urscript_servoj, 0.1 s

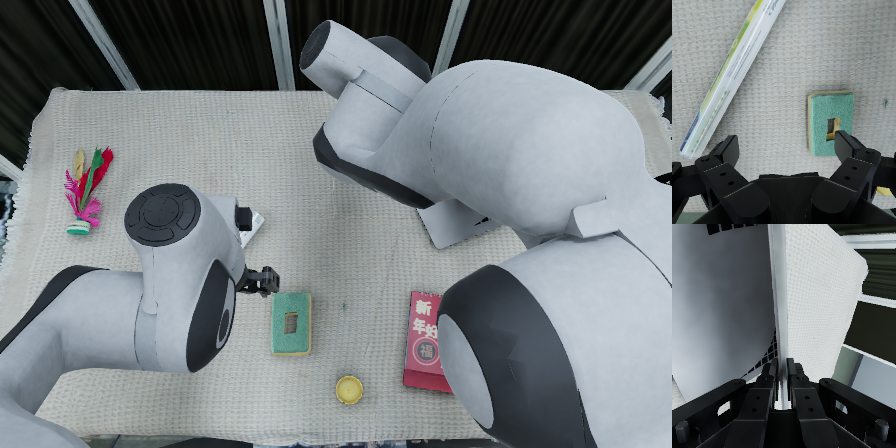R joints 18 25 -1 -109 -45 108 -16, 574 -226 160, -2 -71 -70, 23 -69 69, 7. L joints 6 -27 -29 -166 -21 141 -49, 313 141 149, 0 0 -100, 0 -100 0, 85. Camera 151 -15 872, 35 0 -94, -1 -100 0
servoj([0.3198, 0.4335, -0.0116, -1.9055, -0.7828, 1.8923, -0.2748]) # right
rq_move(234) # right
servoj([0.1027, -0.4741, -0.5116, -2.9040, -0.3643, 2.4531, -0.8581]) # left
rq_move(0) # left

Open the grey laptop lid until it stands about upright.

servoj([0.2333, 0.3717, -0.0065, -1.9075, -0.6665, 1.9551, -0.4453]) # right
rq_move(255) # right
